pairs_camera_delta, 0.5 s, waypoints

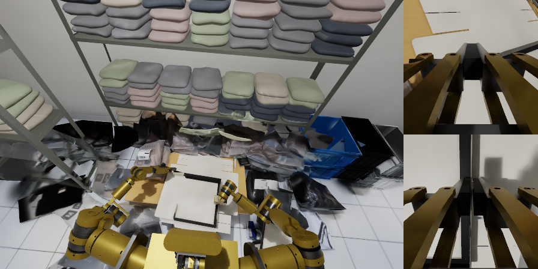R 131 538 1352, 1 47 88, 99 13 -8, 3. L -234 293 1468, 58 13 80, 78 18 -60, 0. Camera 1418, 3 -65 -76

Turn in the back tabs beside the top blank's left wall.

R: position x=+2 y=+0 z=+1 rotation rx=+0.1 ry=+0.3 rz=+0.1 grip=-3 | L: position x=+25 y=+7 z=+60 rotation rx=+0.0 ry=+0.0 rz=-0.3
